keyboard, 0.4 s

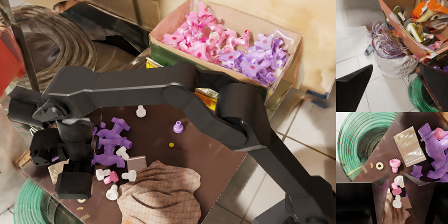R -173 599 329, -9 100 -1, -3 1 100, 26. L -433 358 209, -39 63 67, 86 -2 51, 86. Camera 655, 0 78 63, 100 0 0

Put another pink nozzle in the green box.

R> f2 l1
